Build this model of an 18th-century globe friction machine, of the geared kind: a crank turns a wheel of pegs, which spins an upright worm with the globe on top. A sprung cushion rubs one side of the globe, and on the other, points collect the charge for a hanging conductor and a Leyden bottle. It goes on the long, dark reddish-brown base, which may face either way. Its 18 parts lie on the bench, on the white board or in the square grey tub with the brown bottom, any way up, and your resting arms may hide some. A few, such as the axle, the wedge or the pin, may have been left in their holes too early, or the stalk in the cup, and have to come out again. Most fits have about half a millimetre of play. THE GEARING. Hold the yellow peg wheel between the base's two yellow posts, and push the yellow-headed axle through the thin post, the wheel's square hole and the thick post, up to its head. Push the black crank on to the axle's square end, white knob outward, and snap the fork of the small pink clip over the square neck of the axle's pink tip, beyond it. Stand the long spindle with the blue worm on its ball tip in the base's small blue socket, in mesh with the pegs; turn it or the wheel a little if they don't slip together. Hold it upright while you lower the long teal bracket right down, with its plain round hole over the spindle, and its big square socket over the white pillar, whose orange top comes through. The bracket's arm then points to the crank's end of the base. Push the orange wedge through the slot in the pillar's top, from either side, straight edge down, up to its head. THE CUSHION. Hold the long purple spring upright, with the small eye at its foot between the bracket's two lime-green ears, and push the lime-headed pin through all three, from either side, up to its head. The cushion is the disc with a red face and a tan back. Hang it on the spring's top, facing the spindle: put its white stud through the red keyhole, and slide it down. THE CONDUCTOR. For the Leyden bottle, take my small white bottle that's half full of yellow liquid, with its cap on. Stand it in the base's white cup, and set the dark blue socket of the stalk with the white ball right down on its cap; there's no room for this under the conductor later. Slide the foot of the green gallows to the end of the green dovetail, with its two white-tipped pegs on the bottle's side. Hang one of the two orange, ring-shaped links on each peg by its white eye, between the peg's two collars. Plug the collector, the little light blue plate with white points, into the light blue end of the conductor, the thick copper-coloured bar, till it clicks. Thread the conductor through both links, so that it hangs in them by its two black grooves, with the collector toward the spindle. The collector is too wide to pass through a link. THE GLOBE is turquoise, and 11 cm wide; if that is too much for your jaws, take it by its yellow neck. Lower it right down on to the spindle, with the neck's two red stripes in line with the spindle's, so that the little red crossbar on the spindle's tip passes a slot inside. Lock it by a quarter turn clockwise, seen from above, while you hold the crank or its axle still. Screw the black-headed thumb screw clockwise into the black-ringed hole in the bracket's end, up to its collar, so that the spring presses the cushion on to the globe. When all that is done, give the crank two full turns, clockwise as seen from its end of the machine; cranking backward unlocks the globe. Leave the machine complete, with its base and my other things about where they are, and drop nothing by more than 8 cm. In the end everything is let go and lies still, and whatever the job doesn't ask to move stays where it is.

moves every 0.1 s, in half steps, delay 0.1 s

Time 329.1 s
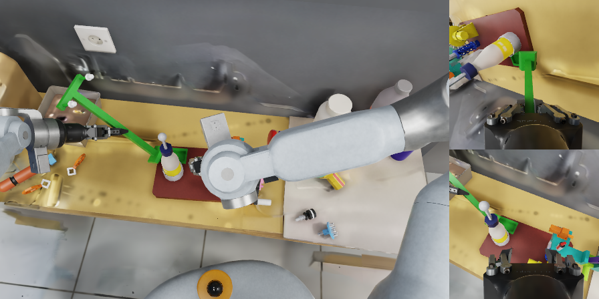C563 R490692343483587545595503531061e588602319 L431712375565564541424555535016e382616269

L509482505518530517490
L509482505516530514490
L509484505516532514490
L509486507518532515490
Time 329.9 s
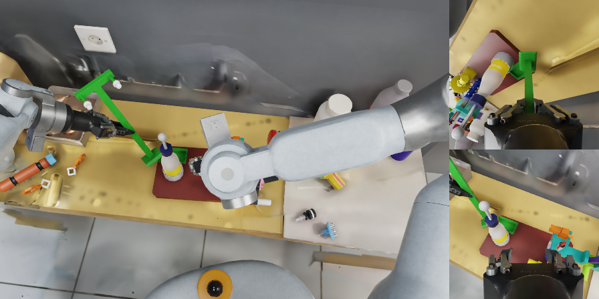C563 R490692343483587545595503531061e588602319 L437710374567571524444527578016e391612279

L509490505514534512490
L507490507514534512490e523504521
L503496506514534512490
L511494508515534508490
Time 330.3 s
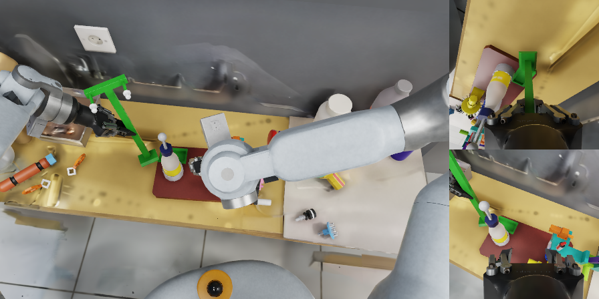C563 R490692343483587545595503531061e588602319 L438710373564575513464515592016e397613284

L511498508513534510490
L507500507513534510490
L503502508511532508490
L501504506509530507490
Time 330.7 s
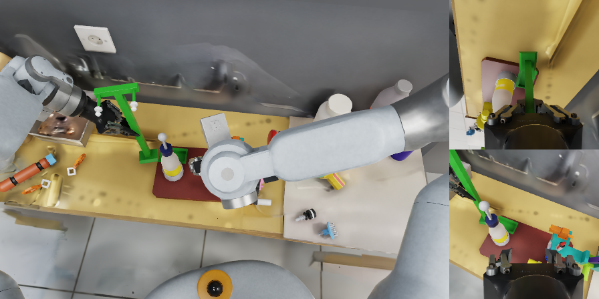C563 R490692343483587545595503531061e588602319 L441711373562579503489505599016e403615289

L501504508509526507490
L501500508507520505490
L499498508506510503490
L497494510
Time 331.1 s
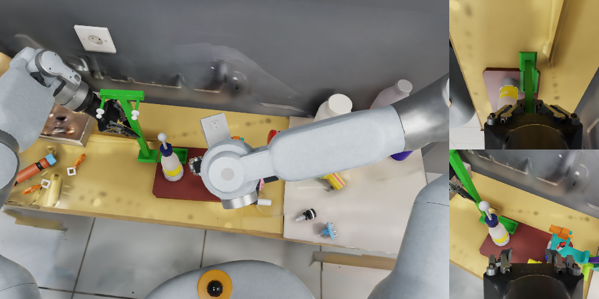C563 R490692343483587545595503531061e588602319 L442713373559581496507500600016e409618293

L499494508
L499494506
L501494504
L501492504
